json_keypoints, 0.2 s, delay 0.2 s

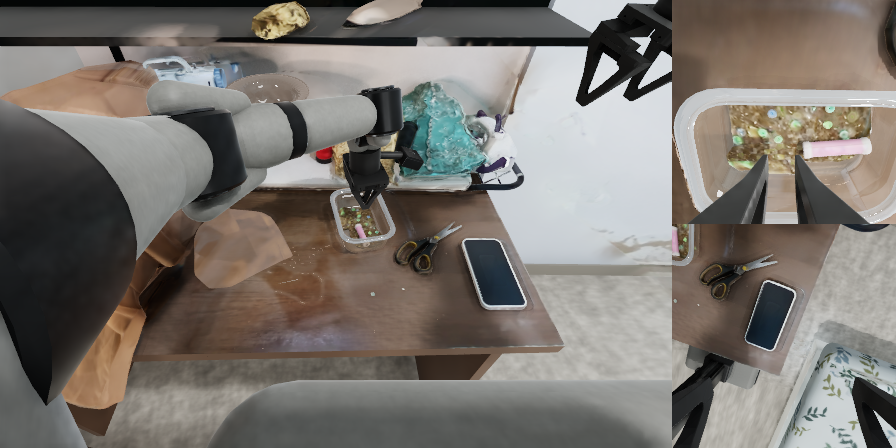R 477 -298 339, 13 14 -98, 35 -93 -9, 89. L 570 -5 66, 0 -6 -100, -98 -21 1, 17. Base. Camera 62 58 527, 69 -1 -72, 0 -100 1
{"right": {"points": [461.1, -315.5, 456.4, 458.2, -247.2, 343.7, 496.1, -349.1, 333.9]}, "left": {"points": [570.4, 1.3, 185.7, 552.3, -9.3, 66.1, 588.2, -1.5, 65.6]}, "base": [0.0, 0.0, 0.000]}

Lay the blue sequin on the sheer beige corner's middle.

{"right": {"points": [461.1, -315.6, 456.5, 458.3, -247.2, 343.9, 496.2, -349.0, 333.9]}, "left": {"points": [573.3, -2.9, 181.9, 554.8, -13.7, 62.3, 591.2, -5.9, 61.8]}, "base": [0.0, 0.1, 0.000]}
